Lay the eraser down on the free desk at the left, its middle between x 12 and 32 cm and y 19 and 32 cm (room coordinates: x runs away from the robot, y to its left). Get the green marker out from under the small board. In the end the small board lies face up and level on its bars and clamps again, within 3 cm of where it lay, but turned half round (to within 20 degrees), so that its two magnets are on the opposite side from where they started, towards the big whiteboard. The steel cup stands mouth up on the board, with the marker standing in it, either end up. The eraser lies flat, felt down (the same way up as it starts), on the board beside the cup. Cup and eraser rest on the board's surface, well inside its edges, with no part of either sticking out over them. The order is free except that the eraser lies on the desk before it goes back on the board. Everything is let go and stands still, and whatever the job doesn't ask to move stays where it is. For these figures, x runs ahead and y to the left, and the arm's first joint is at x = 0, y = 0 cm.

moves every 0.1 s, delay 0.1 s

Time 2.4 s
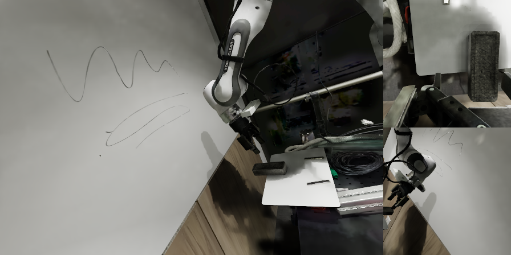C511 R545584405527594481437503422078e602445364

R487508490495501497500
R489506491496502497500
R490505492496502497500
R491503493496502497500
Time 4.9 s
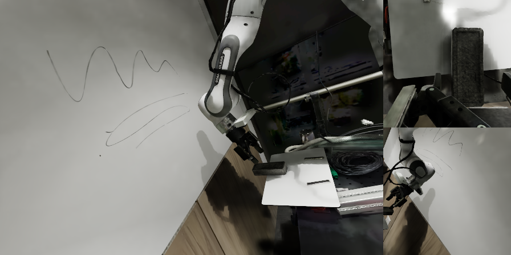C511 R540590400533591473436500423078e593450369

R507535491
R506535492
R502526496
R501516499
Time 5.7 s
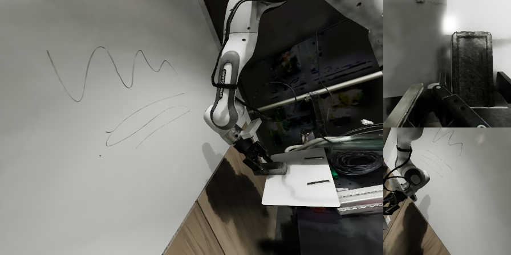C511 R543602396537588470435501424062e587455373

R500502500502500502460
R501501499501500501460
R502501499501500501460
R502501499501500501460
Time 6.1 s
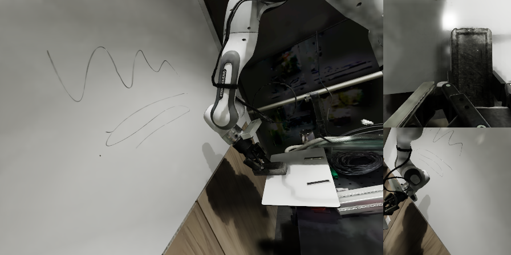C511 R542602397536589471435501424048e588455373

hold
hold
hold
hold
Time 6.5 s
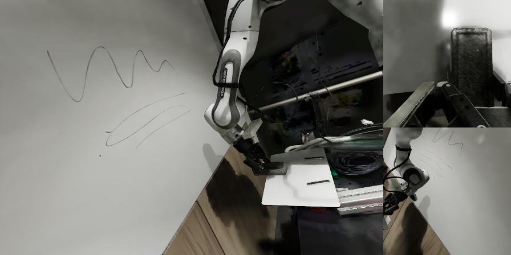C511 R542602397535590472435501424048e588454372

R502490497
R501479495
R504468483500497499490
R507458472500495500490
R512462461499493499490
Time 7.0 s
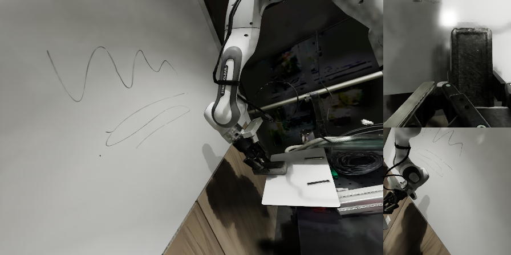C511 R542600394534590473436501423048e590452370

R517470454499491499490
R519479452499490499490
R520485452499490499490
R518489454500490500490
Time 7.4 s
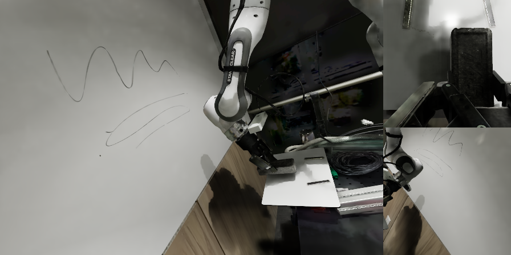C511 R546593379538590476445501417048e596446362

R516491456500491501490
R514491456500491502490
R513491456500490502490
R513490457500490502490
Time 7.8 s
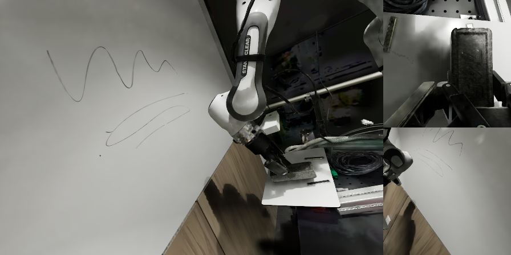C511 R551593366539590479452501412048e600444356

R512490457501490502490
R512490457501490502490
R511491456501490502490
R511491456500490502490
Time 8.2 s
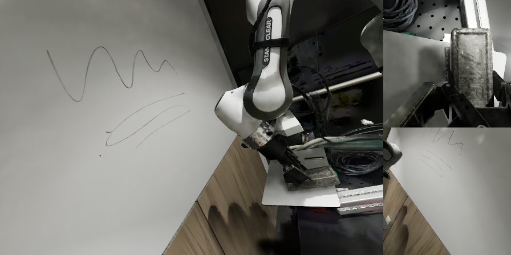C511 R555593352541590484462501407048e604441350

R510491456500490502490
R510491456500490502490
R509492456500490502490
R509493456500490502490
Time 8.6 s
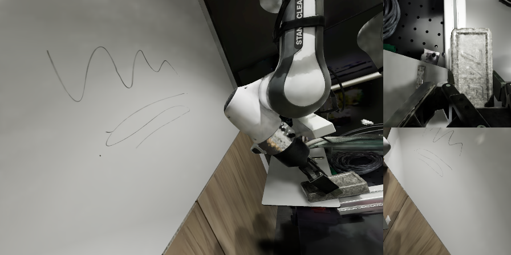C511 R560593338541590488472500404048e607440345

R509494456500490502490
R508503459500491502490
R508512462500492502490
R505514470500494502490
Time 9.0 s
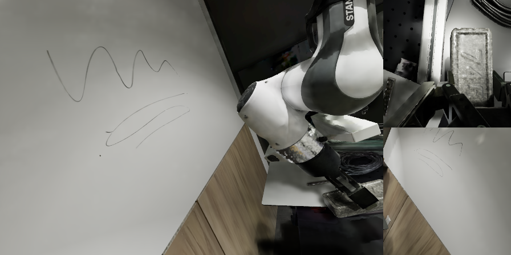C511 R564594326541591493482501402048e609440340

R504524476499497500490
R501530481
R500533485
R498532487
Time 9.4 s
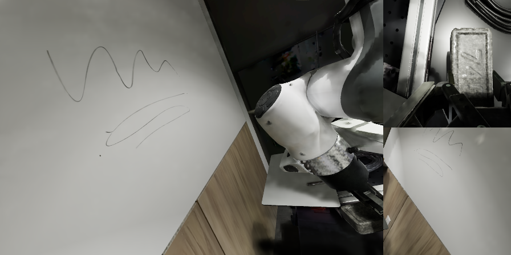C511 R567600320539592495485501401048e605441340

R496528489
R494523491
R492519493
R489515495
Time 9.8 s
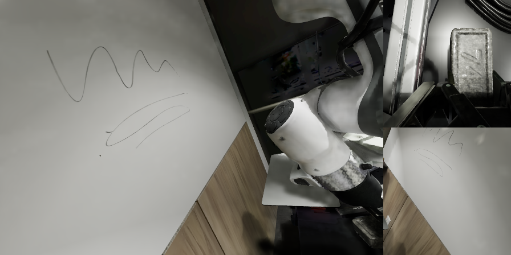C511 R570608318539592494484501401048e595445342

R488513495
R488512496
R488512496
R489512496
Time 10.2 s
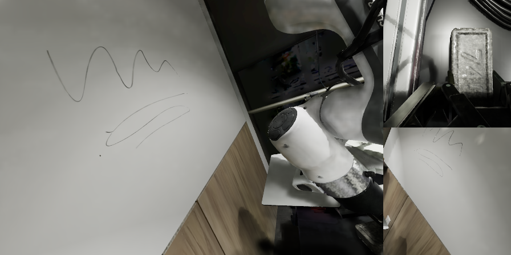C511 R570612317540592494484500401048e590447343

R489509496
R489506496
R489504497
R488503498
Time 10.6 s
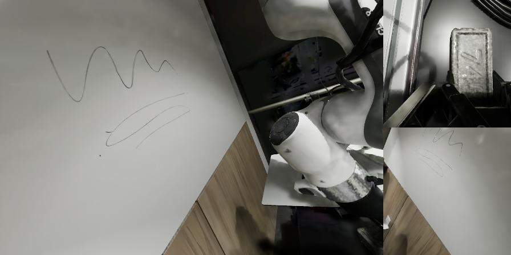C511 R570614317540592494484500401048e588448343

R490502498
R495501499
hold
hold
